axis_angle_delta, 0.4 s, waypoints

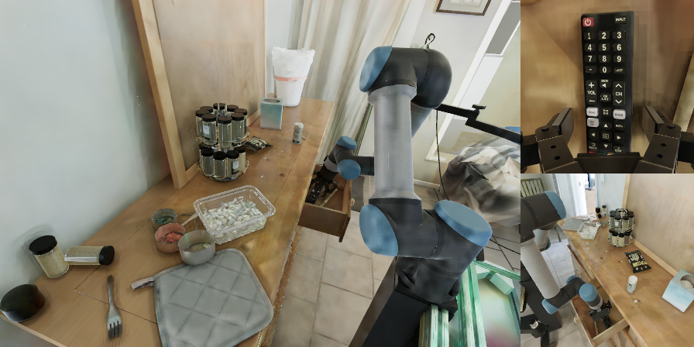R 408 -411 99, 28 1 -96, -96 -2 -28, 60. Camera 231 607 806, 36 -76 -54, -89 -46 6

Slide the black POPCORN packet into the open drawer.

position: -1.5 -0.2 2.6; rotation: -0.21 0.64 -0.74 0.1; gripper: 6.0
